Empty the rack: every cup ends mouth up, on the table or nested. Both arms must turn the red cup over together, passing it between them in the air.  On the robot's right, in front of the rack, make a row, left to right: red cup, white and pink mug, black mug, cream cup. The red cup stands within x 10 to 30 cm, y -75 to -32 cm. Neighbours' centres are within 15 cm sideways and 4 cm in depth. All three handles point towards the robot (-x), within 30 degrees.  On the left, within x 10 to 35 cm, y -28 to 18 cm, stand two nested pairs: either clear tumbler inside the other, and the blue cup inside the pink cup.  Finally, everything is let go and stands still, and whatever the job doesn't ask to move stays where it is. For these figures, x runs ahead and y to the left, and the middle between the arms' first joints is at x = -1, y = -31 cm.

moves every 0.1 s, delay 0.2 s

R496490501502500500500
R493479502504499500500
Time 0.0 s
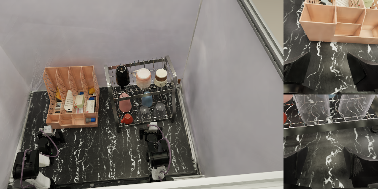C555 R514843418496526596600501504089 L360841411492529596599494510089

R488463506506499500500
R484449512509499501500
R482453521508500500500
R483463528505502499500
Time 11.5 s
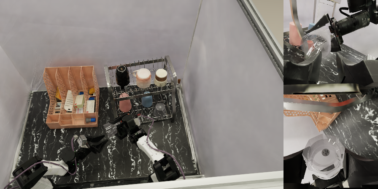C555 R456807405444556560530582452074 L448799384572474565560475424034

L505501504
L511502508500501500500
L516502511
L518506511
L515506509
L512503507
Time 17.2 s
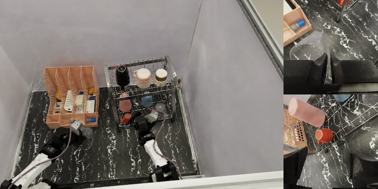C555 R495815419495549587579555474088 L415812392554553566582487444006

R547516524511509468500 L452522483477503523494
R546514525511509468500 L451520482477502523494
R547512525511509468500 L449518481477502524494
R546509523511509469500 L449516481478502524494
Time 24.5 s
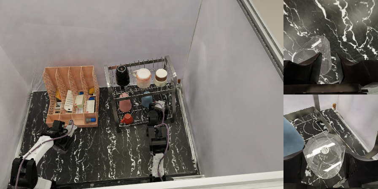C555 R534830453537515592593499463074 L382839387511595529585506448033

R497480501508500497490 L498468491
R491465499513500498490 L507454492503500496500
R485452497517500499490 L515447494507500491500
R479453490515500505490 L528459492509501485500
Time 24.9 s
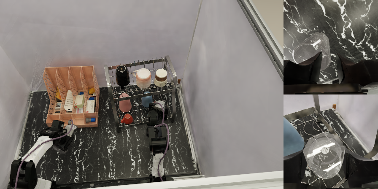C555 R534829453537513592593498463074 L381835386511595529586506449033

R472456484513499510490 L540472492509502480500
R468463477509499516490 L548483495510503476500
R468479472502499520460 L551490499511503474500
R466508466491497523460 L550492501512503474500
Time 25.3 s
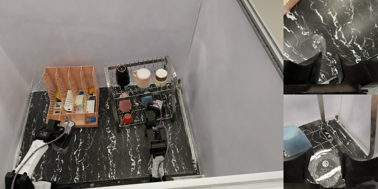C555 R528816453535501593593506465051 L388821385522589541586502449033

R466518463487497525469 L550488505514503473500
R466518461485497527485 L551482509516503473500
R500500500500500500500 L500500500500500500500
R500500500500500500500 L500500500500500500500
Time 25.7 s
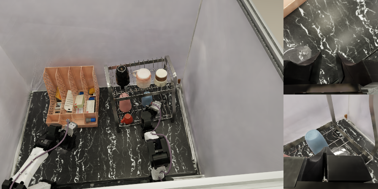C555 R518809446531506595592525469000 L400820384541577549584489447033

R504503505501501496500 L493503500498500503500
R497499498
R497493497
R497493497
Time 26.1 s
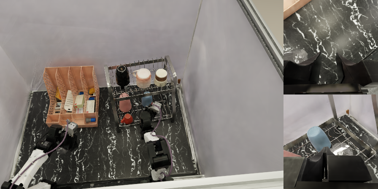C555 R517810445531509595591527468000 L402819384544575550584486447033

R498494498501495498540
R500496498501492495540
R502498499501487492540
R505503498500483489540
R506507497499480487540
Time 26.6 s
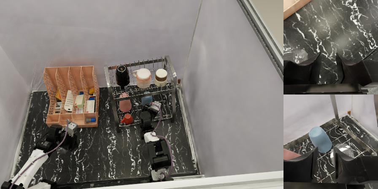C555 R517809446527507596592526472039 L402819384544575550584486447033

R502507497499478486535
R496503498500481489511
R493502497500481489506
R494504497500481489500
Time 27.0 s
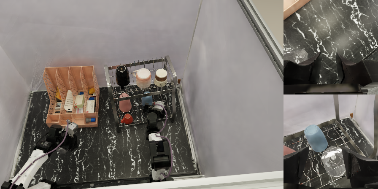C555 R521811446515507599597516484085 L402819383544575550583487446033

R497506496499484490500
R499508496499484490500
R497510496498483490500
R495510496498486492500
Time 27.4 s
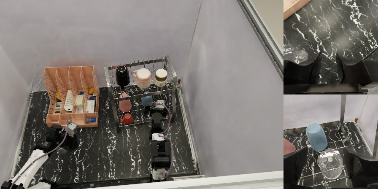C555 R522811446501506600600507498088 L402819383544575550583487446033

R495510496498490495500
R493510497498493497500
R494510497498495498500
R496510497498497499500
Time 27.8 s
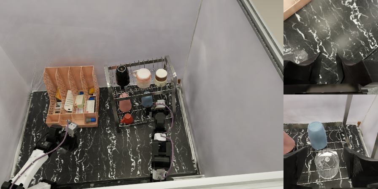C555 R523811446491506599600501509088 L402819384544574550583487446033

R498510498
R499510498
R500509498
R501506498
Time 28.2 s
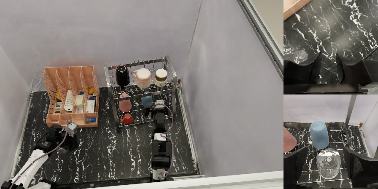C555 R521811446488506599599500512088 L402819384544574550583487446033

hold
hold
hold
hold
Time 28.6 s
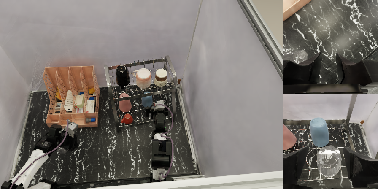C555 R521813445487508599599500513088 L402819384544574550583487446033

R502502505497501500500
R504505510494501499500
R505513512492502499500
R506519514492502499500
R504525510494501499500
R503525507496501499500
R502516505
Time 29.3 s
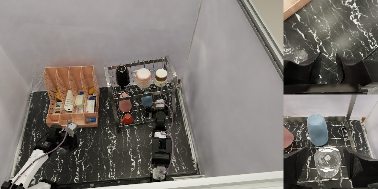C555 R522818447488514598599500512088 L402819384544574550583487446033

R502508505
R501506503503501500500
R501508502
R501509501
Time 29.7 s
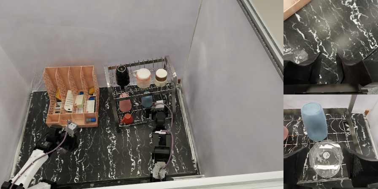C555 R522825448488518598599500512088 L402819384544574550583487446033

R501506502
R501505502
R501506502
R501506501
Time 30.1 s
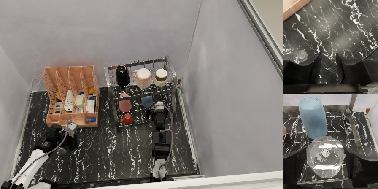C555 R522829449488517598599500512088 L402819384544574550583487446033

R501503501
hold
R501498501
hold
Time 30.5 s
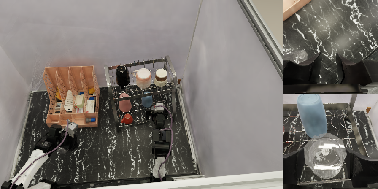C555 R522831449488517598599500512088 L402819384544574550583487446033

hold
hold
hold
hold
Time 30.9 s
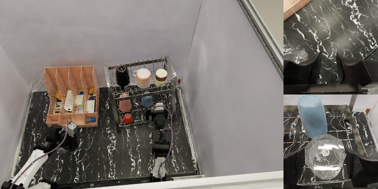C555 R522830449488516598599500512088 L402819384544574550583487446033

R501501500500501500460
R500500500500500500460
R500500500500500500460
R500499500500500500460
R500499500500500500460 L500500500
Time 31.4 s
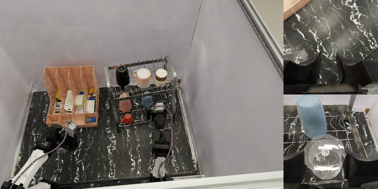C555 R523830449489516598599500511073 L402819384544574550583487446033

R500499500500500500460 L501500500
R499489503505500501490 L506497500502500497500
R499480505510500501490 L512495501503500493500
R496467505516500504490 L523490502507500487500
R493454506521500506490 L533485504510501481500
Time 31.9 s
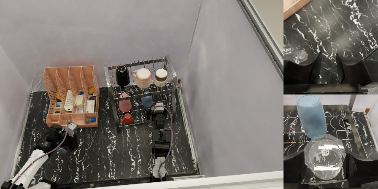C555 R523830449489516598599500511073 L402819383545574550583487446033

R484449501518500512490 L541480505513502476500
R477449496514499517490 L545475507514502473500
R467457486506498522490 L543473509514501474500
R462457480501498525490 L541471510514501475500
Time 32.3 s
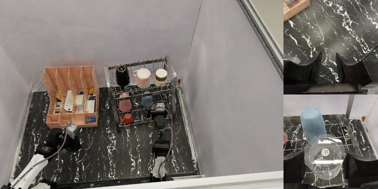C555 R522825450490505599599503510073 L409819383554564555581479445033

R462464476496498527490 L537471510513501477500
R465475474491499527490 L534471509513501478500
R467488472486499527490 L532470507513501478500
R467497471483499527490 L531470506513502478500
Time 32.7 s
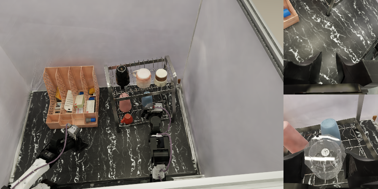C555 R511814444487501599597523512073 L419816384566546560575468442033

R467497471482498527490 L530470505513501478500
R467496471483498528490 L529469505513501478500
R467495472483497528490 L530469505512501478500
R466493472483497528490 L529470506512500478500
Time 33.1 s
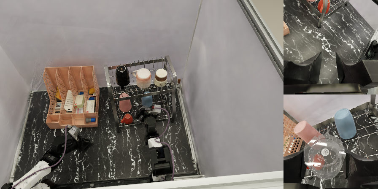C555 R502812436484512598588546509073 L427812384574528562568461437033

R465492472483497527490 L529468507513500477500
R464489472484497527490 L529466507513499476500
R464485472485498527490 L527464506514499476500
R464481473485499528490 L526461504514498475500
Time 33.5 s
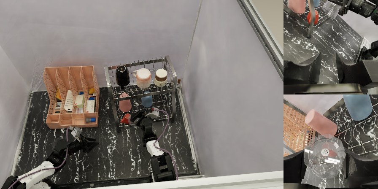C555 R492813428477524594575566502073 L435809384579511560558455432033

R465478473485499528490 L522461502513498476500
R465475474485500528490 L519462500512498477500
R465473474486500528490 L515466500510498480500
R466473475486500527490 L511470500508497482500
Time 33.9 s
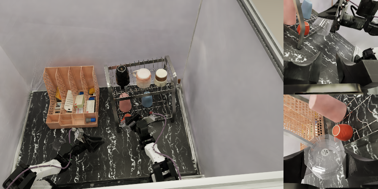C555 R482813419468534589559580490073 L444804384580493559549452428033

R475475482490500522490 L507477501506497487500
R479475485491501520490 L505481502505497490500
R480474487493500518490 L504485503503498492500
R478473486494499518490 L506489503502498494500
